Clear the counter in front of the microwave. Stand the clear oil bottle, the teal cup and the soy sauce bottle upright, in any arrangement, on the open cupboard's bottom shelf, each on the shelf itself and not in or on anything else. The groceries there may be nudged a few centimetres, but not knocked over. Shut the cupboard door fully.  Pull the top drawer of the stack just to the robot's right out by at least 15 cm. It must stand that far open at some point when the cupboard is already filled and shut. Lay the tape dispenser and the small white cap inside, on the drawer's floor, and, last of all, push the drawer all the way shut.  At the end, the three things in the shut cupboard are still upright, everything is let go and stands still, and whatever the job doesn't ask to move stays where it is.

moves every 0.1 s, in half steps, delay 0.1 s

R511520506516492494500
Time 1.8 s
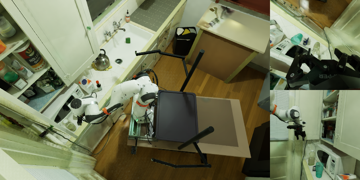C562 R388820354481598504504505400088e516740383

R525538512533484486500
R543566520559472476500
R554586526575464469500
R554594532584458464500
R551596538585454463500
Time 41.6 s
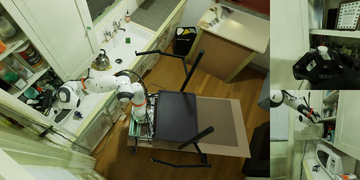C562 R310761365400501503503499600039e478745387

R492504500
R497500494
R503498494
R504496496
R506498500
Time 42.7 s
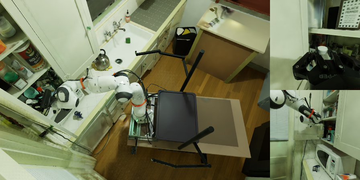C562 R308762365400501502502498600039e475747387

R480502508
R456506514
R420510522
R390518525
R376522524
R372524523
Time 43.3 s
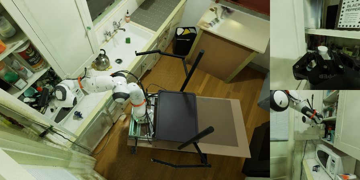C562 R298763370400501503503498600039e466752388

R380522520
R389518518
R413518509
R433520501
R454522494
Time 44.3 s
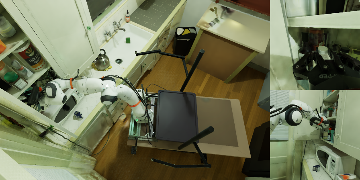C562 R281768375400501503503498600039e449765390

R491508490
R491508490
R492508491
R493506493
R496506496
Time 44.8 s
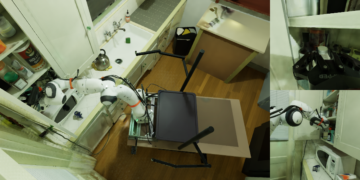C562 R280768374400501503503498600039e448766390

R499506496
R499506496
R500506497
R500506497
R500506497
R500506497
R500506497
R500506497
R501506499
R501506499
R501506499499500499525
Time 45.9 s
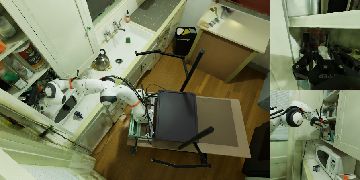C562 R280768374400500502502498600039e448766390

R501506499499500499525
R531504499499500499525
R561496501500502500518
R609490501500502500510
R650482498
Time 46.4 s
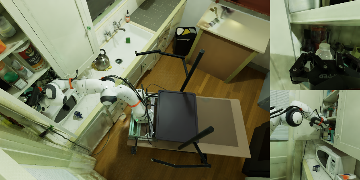C562 R285772372400503500500499600064e455761389

R689490490501508501500
R717502486503512500500
R736532479503514497500
R747580477503516492500
R753622480503520486500
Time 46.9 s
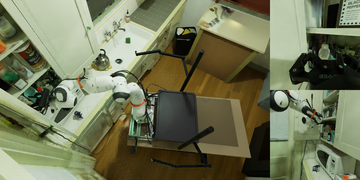C562 R314763363400499502502503600064e481746387

R753646486504522483500
R750644488508522485500
R745616490510524488500
R734570486510524496500
R727536479511522500500
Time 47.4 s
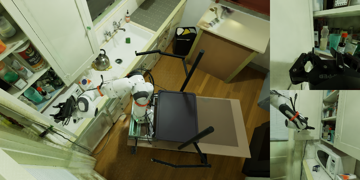C562 R353788352401513508509505599064e514741386

R719524473513522505500
R712522468513522505500
R692522449513522505500
R674522430511522503500e642558495
R636518411513520502500e583536487
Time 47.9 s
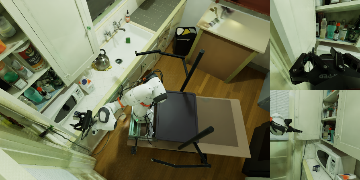C562 R385795336402515515516505599064e537745384

R601514397513518502500
R560508412511516500500
R530504426510514499500
R506498459509512498500
R491494484509510498500
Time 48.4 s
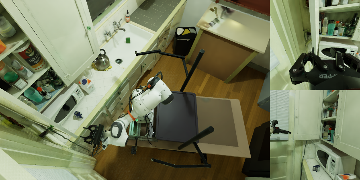C562 R400799317403514520521504598064e542748382

R489492502509510498500
R490488509509510498500
R492484512510508499500
R495482513508508500500
R497484511508506500500
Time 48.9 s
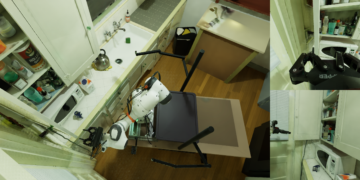C562 R399799317404515523524502597064e539746381

R498490507506504500500
R501494504
R500496503
hold
hold
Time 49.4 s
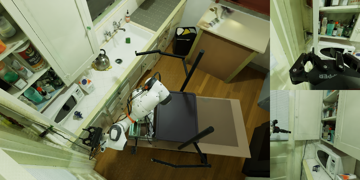C562 R398798318404514525525500597064e540746380

hold
hold
hold
hold
hold
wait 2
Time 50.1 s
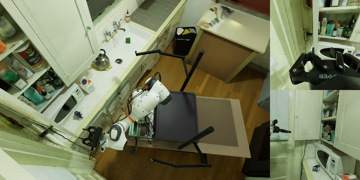C562 R398798318404514525525500597064e539746380

hold
R491510481500500500460
R478516461500500500460
R458524433500500500460
R439530410497500500460
R412534418494500500460
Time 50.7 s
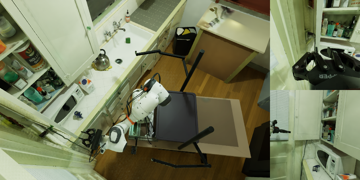C562 R397799312404512526526497597033e534745376

R391538432492498497467
R381536468490500495476
R378532495489500497485
R400526513490500498494
R426520519492498500500
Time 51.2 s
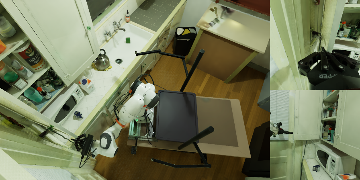C562 R378804309405514526526497596000e514742372

R459512521493498501500
R484506521494496503500
R500502530493496504500
R509502546493496504500
R521500576496500504500
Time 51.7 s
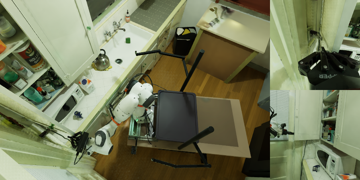C562 R374806314405515527527498596000e511742373

R529498603496504504500
R534496632496508504500
R534496653493510504500
R528496664493510504500
R521496668493510504500
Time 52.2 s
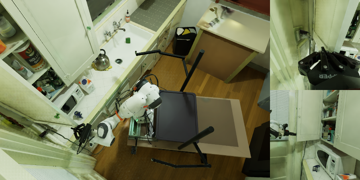C562 R377806335406515532532497595000e524743373

R513496662493508504500
R506500657494508503500
R495504651494508503500
R485508649496506501500
R472510645496506501500
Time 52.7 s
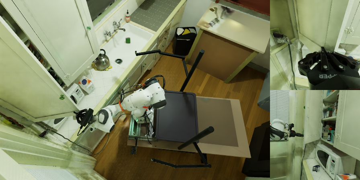C562 R376804369409513541541498591000e533745375

R463512643494506500500
R450514638493508498500
R436520632493508498500
R420522622492506497500
R404524615492504497500
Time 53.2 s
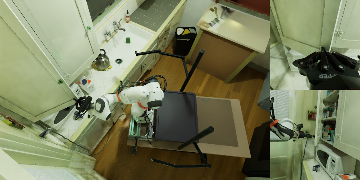C562 R368802396413511548548497588000e526743377

R399526600490504495500
R398526590490504495500
R403528572492502497500
R410526561492500497500
R419526550493500498500
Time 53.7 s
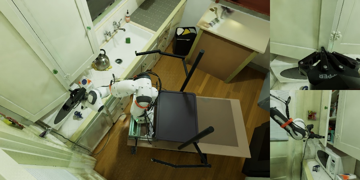C562 R354803413416512553553498585000e511740382

R424526545493500498500
R435524535494500500500
R442524529
R451524523
R458522519
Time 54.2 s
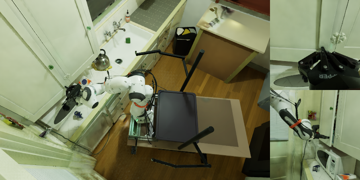C562 R346803419417513554554499584000e502740385

R464522517497498500500
R467522514
R468522513
R470522511
R470524511
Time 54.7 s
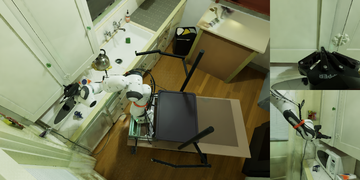C562 R343803421417513554555500584000e498740387

R473524512
R476524509
R481524506
R484524504
R486524502
